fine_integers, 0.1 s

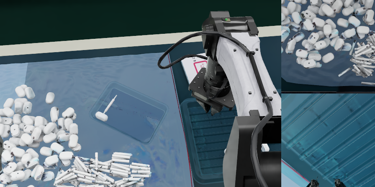R 419 -211 89, -9 -3 -100, -63 -77 8, 13. L 274 229 312, 45 0 -90, 0 -100 0, 94. Camera 55 -13 805, 51 -5 -86, -9 -100 0
41877,-21085,8859,29002,-10420,-1076,1346,27414,22858,31188,30538,38,7184,9400

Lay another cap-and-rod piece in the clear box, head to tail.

39221,-24671,10475,28567,-9923,-1677,1252,27408,22856,31196,30538,32,7187,9400
